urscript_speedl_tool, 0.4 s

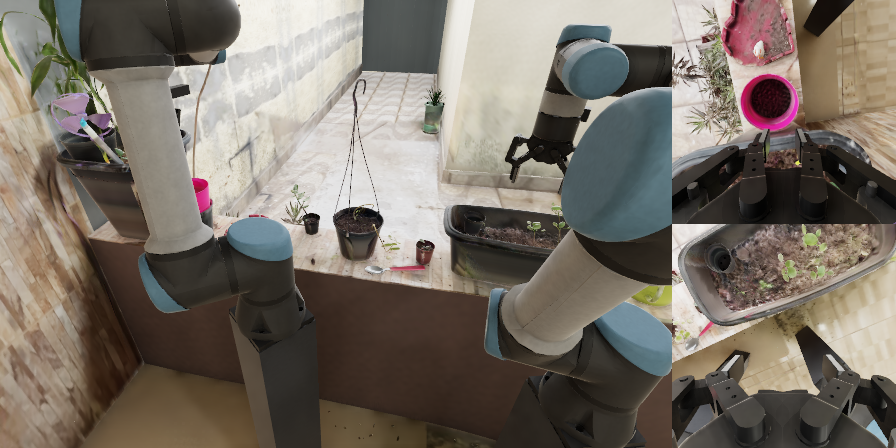R 433 357 703, 0 100 -2, 80 -1 -60, 85. L -493 377 1021, -1 100 -4, -35 -4 -93, 30. Camera 712, 0 55 84, 100 0 0

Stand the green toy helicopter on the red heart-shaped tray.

speedl(in_tool([0.000, 0.000, 0.000, 0.00, 0.00, 0.00]), a=5) # right
rq_move(0) # right
speedl(in_tool([-0.033, 0.009, -0.026, 0.00, 0.02, -0.01]), a=5) # left
rq_move(166) # left
